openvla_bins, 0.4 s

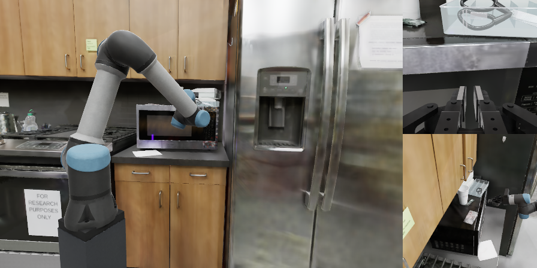R -58 -133 1235, 4 18 98, 100 3 -5, 11. Camera 300, 3 -99 -13

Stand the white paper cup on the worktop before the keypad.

83 64 135 143 153 129 236
